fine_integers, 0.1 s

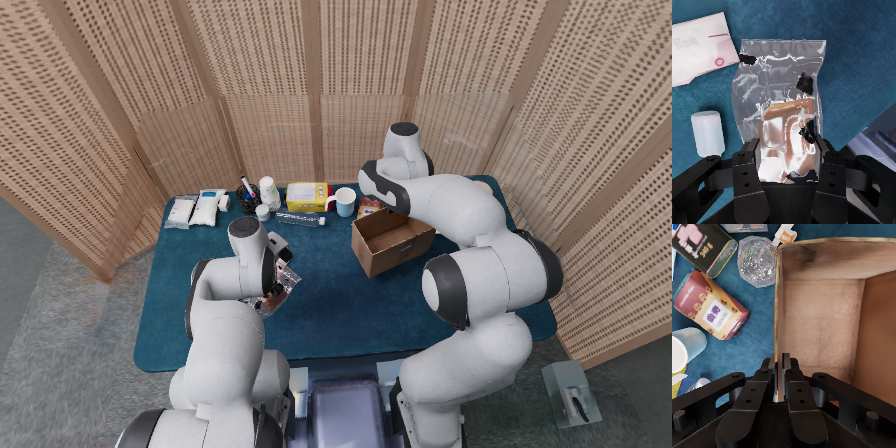R 520 -172 267, 0 0 -100, -92 -39 0, 4. L 289 210 209, 1 0 -100, -69 -73 0, 44. Camera -181 17 1224, 56 -1 -83, -4 -100 -1
52049,-17192,26706,26196,-17287,8,385,28886,20982,20870,29182,-11610,148,4397

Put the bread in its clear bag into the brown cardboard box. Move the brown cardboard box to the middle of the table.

52630,-14047,26600,25584,-18184,6,0,28807,20975,21397,29167,-11601,94,4417
